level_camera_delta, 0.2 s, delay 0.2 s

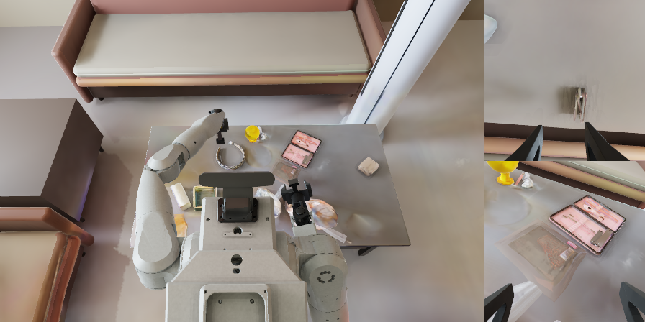R 234 1266 606, 0 40 92, 96 -26 11, 89. L -141 1342 982, -2 95 32, -99 2 -12, 35. Camera 1382, -1 86 50, 100 1 0

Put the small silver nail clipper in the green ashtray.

R500500500 L492502499499498500501
